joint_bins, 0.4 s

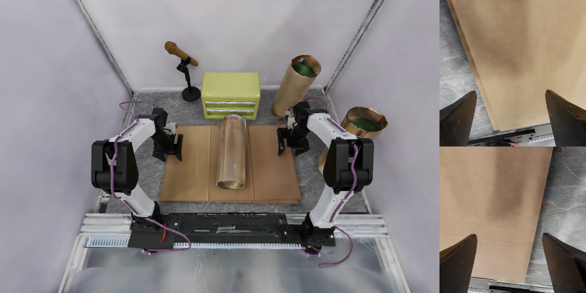R joints 5 111 82 -56 -6 2, 339 -248 50, 8 13 -99, 8 -99 -12, 76. L joints 0 98 66 -54 8 -1, 278 280 50, 5 -15 -99, 1 -99 15, 76. Camera -98 6 853, 49 7 -87, 8 -100 -3

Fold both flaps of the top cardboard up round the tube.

128 128 128 128 128 128 230 132 138 134 126 130 126 231
